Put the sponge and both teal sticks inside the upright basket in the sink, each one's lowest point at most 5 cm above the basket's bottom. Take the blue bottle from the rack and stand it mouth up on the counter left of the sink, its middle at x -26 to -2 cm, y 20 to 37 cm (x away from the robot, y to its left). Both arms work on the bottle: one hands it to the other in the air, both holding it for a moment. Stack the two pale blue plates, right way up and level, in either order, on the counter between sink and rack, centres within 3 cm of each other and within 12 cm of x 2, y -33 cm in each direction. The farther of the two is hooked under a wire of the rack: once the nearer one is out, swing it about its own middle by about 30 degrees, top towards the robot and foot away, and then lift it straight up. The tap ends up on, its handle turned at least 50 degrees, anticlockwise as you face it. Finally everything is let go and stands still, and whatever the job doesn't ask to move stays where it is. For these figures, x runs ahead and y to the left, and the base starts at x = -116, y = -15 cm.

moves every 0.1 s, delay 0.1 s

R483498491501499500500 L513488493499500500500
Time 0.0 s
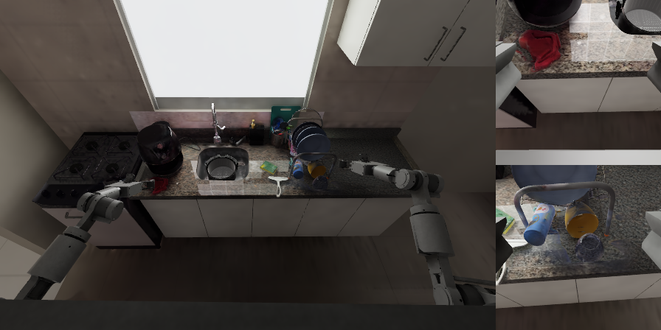C549 R616680412501564577600501498075e615640268 L382700398502568573600499498075e380642257 E500548

R465495483503499501500 L527477488498499500500
R454495477503499501500 L535471484497499499500
R452495475503499501500 L537469482497500499500e509500499
R450495474504499501500 L539467482497500499500e505499502
R451494474504499500500 L537468481497500500500
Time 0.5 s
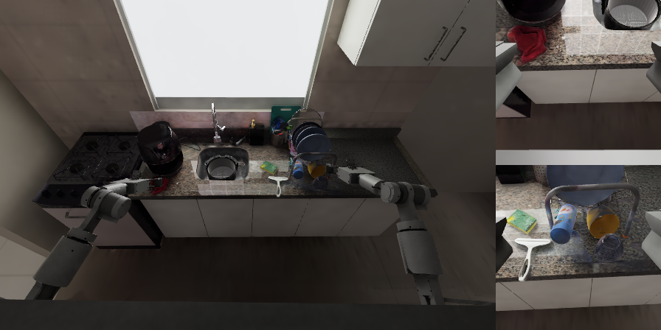C549 R594676401499558581600501500075e604641256 L399685388502573569600499498075e386642257 E500548

R451494474503499501500 L536467483497499500500
R450495474503499501500e478497472 L539468483497499500500e511499516
R451494475503499501500e484496473 L538467483497499500500e505498520
R452494475504498500500 L536467483497500500500
R452494475504499500500 L537467483497500499500
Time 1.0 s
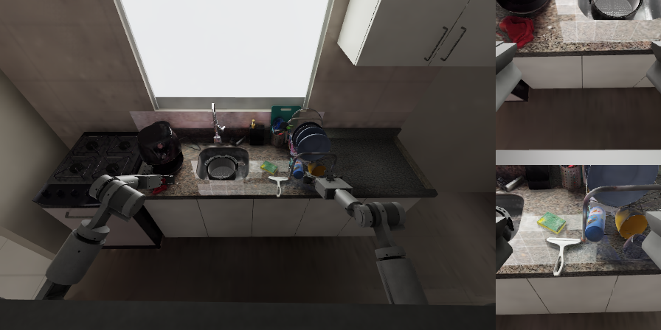C549 R568673388497552585600501503075e590639240 L419668378500577564600501499075e393641264 E500548

R452494474503499501500 L539466483497500500500e520494529
R452494474503499501500e484492478 L534471486497500500500e511493532
R450494474504499501500e489493481 L528475489
R452492475504498499500 L516486496
R453493475503499499500 L507496501e489497515
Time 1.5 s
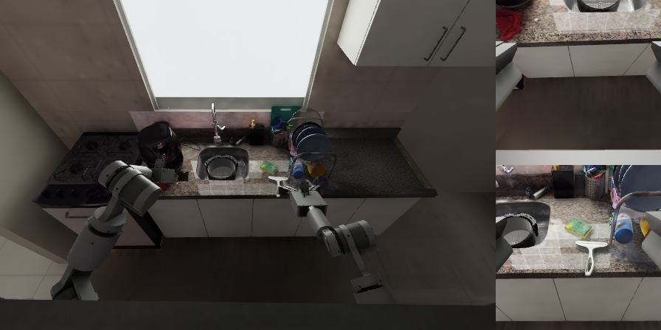C549 R545669375495547588600502505075e580635229 L433655370500579561600501498075e402639274 E500548

R451493475504498499500e504503501 L501499501e480498517
R453493476504498499500e505505506
R452492476504498499500 L501500502
R452491476504499500500 L502500502e491497511
R452491476504499500500e498507525 Le484497515
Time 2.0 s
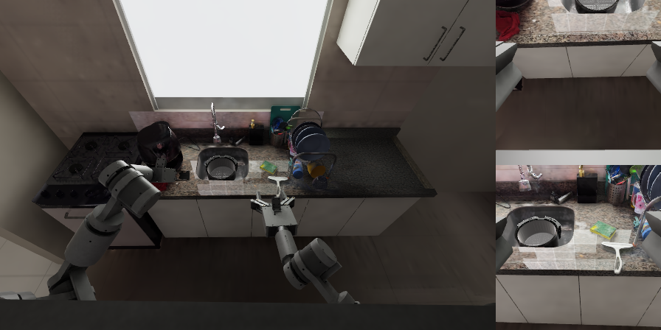C549 R519667361492541591600502508075e579635229 L434654370500579561600500499075e398638277 E500548

R451491476505498499500e497508535
R451489478505498500500
R452490477504499500500
R458490480504499500500e482497572 Le487496513
R465491485504499499500 Le486496513
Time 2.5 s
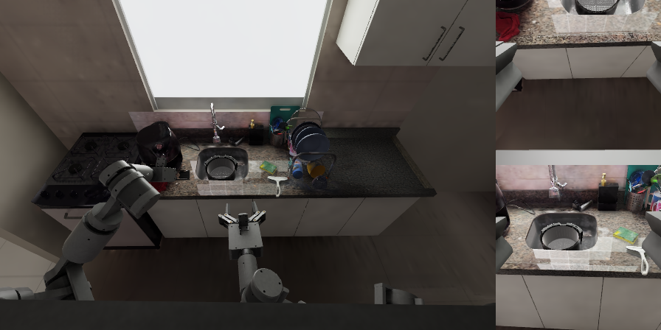C549 R491663346490534593599501511075e574636252 L434654371500579561600500499075e395637280 E500548

R480492494503499500500
R496492506503500498500e494493519
R498498501e500501495
Re500501495
Re500501495
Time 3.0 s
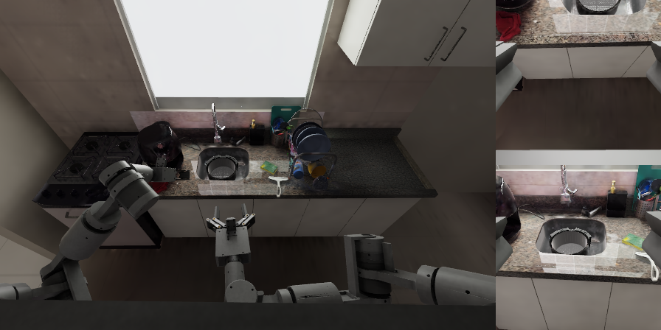C549 R486662345489532594599500512075e569632274 L433654371500579561600501499075e392637282 E500548

R499498501e500501495
Re501502495
Re501502494
Re501502494
B504498499
B509496497
B513494496
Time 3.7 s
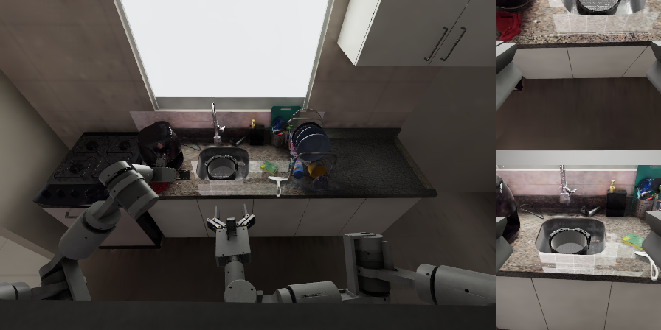C549 R486662345489533594599500512075e569632275 L433654371500579561600501499075e392637283 E500548

B517492495
B518492494
B518491494
B518491494
B518491494
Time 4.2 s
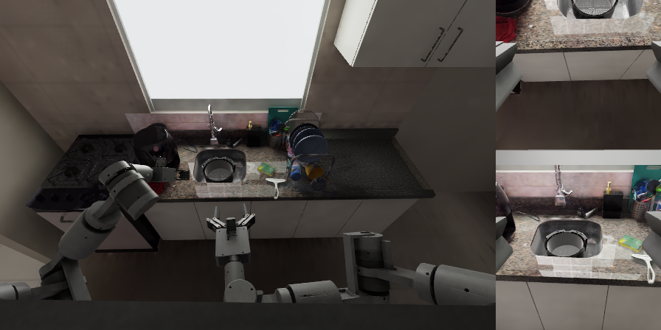C549 R488662349489532594599500511075e570632279 L435655375500579561600501499075e393637287 E500548

B518491494
B518491494
B518491495
B517491495
B517491494
